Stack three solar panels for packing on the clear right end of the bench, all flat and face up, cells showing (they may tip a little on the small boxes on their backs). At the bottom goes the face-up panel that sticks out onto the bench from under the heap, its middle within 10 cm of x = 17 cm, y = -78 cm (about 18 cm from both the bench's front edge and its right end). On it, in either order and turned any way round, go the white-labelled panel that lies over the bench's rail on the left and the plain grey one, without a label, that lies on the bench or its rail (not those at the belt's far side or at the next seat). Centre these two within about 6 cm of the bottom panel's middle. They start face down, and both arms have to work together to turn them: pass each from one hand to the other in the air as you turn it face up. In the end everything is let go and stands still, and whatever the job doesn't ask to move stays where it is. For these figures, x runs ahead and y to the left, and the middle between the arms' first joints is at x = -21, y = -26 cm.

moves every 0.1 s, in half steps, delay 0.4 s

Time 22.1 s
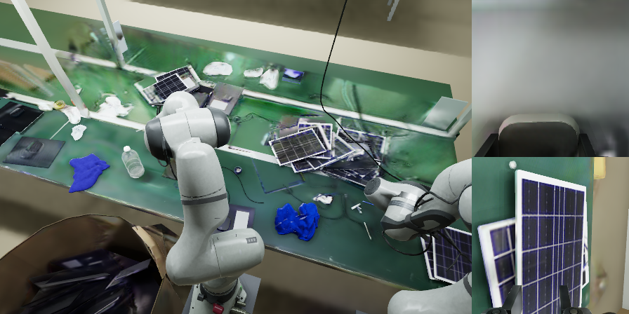C552 R681750362573564477561423480036e631614309 L441781467499600500596501471065e473637381

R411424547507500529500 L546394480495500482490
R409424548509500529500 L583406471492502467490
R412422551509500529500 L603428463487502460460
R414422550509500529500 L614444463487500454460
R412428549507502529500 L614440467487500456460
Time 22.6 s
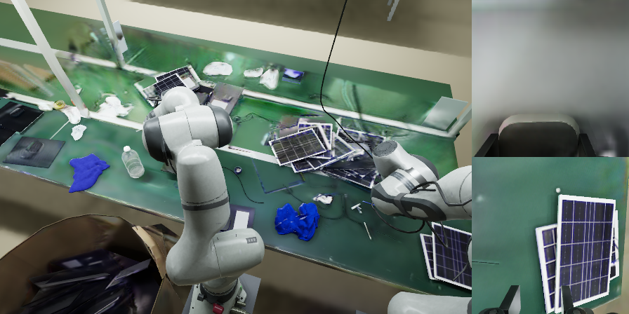C552 R659733374555581482577442475036e621608289 L444765466503600499596497471060e474631376

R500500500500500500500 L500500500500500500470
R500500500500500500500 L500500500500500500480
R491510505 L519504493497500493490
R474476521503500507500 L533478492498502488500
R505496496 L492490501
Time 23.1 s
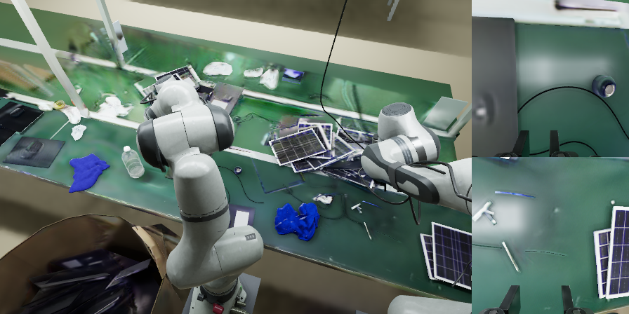C552 R637714386535593489589463472036e618607282 L468748459533594490590465473015e474623367

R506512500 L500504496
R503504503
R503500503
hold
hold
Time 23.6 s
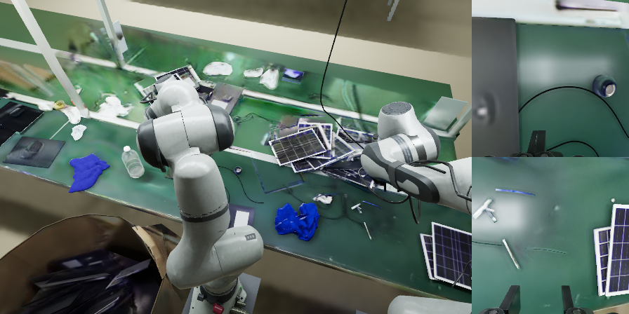C552 R636714386534593488589464472036e618607282 L468748458535593489589464473000e474623367

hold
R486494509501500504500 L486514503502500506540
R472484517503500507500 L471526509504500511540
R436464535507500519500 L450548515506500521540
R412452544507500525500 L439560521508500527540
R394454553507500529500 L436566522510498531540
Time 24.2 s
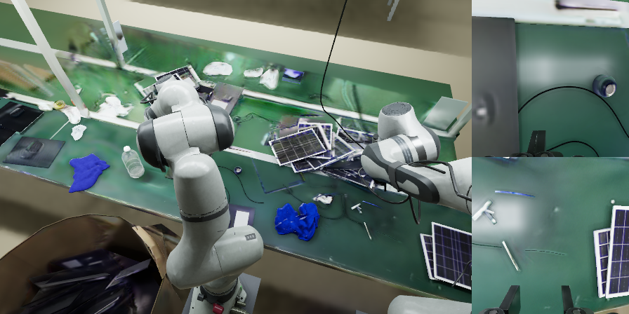C552 R636714386534593489589464471036e618607282 L468748458534593489589464473001e474624367

R390466555504500528500 L435564520509498529540
R396478553506500526500 L441562518507500525540
R404482545506500521500 L449562517507500523539
R432488530504500516500 L469562514506500515530
R455492522502500512500 L484560508504500509520
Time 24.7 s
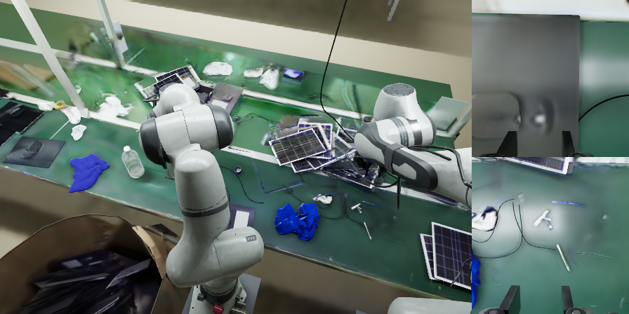C552 R614704399513599497594487469036e618607285 L453763463512599497595488471049e474628373

R483496511 L493550503501500504511
R493498503 L495540504
L500520504500500500460
L500506504500500500460
L499498503500498500460
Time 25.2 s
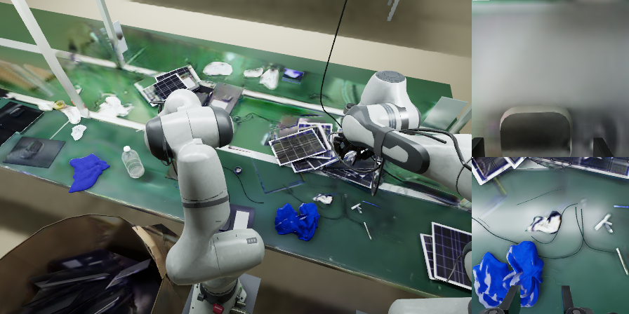C552 R598701406501600500595499469036e618608291 L446777465501600501596499471087e474634379

L499498503500500500460
L498504501500500500460
L500504500500500500460
L500494500500500500460
L500484500
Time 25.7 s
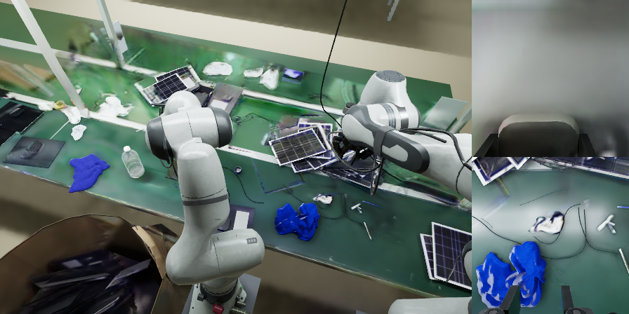C552 R598701406500600500595500469036e618608291 L445781466500600501596500471065e474637381

L500458500
L500432500
L520402490497500493490
L539390483494500485490
L577402473490500469490
